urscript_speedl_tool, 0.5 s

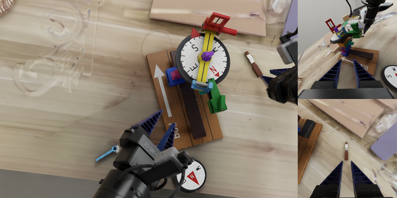R 386 808 200, -25 87 43, 86 -1 51, 27. L 122 723 77, 52 35 78, 67 40 -63, 41. Camera 847, 12 98 16, 99 -12 0

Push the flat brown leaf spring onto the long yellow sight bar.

speedl(in_tool([-0.002, -0.001, 0.029, 0.00, 0.00, 0.00]), a=5) # right
rq_move(191) # right
speedl(in_tool([0.000, 0.000, 0.000, 0.00, 0.00, 0.00]), a=5) # left
rq_move(156) # left
